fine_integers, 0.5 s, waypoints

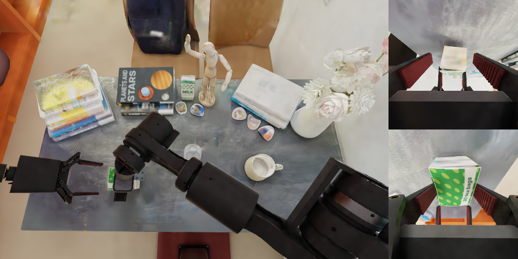R 371 236 80, 0 35 -94, -100 1 0, 70. L 373 309 76, 0 -74 -67, 100 0 0, 85. Camera 303 1 764, 33 -1 -94, -1 -100 1
37120,23575,8015,-20193,20383,3666,7025,37309,30883,7614,17235,17271,-7731,8496

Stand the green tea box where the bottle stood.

37115,23618,7579,-20178,20397,3619,6518,37423,31054,7536,17221,17287,-7649,8559
